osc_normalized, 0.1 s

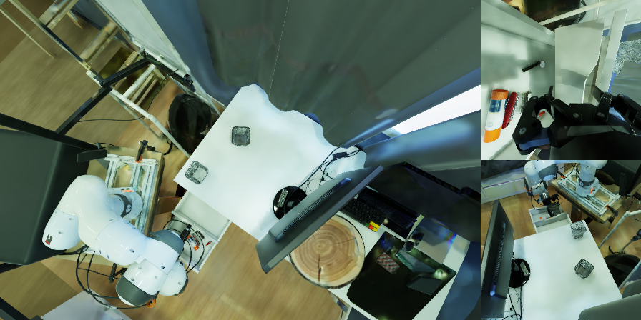R 281 -102 -96, 31 81 -50, 18 47 86, 88. Camera 543 128 1143, -2 16 -99, 99 13 0

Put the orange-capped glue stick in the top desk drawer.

[0.025, -0.065, 0.078, -0.099, 0.041, 0.029, -1.00]
